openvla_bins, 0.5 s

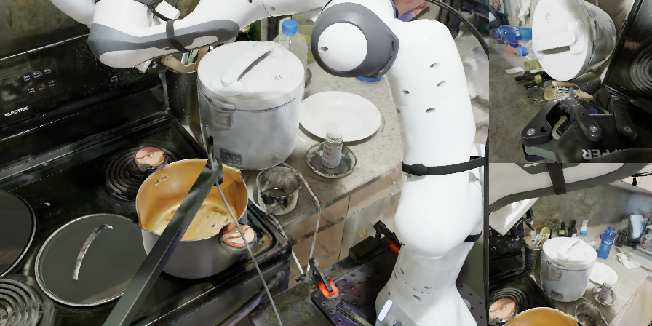R -174 -243 1201, 40 18 90, -54 84 7, 50. Camera 928, -1 -74 -68

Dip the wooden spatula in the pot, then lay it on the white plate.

116 124 130 131 129 124 143
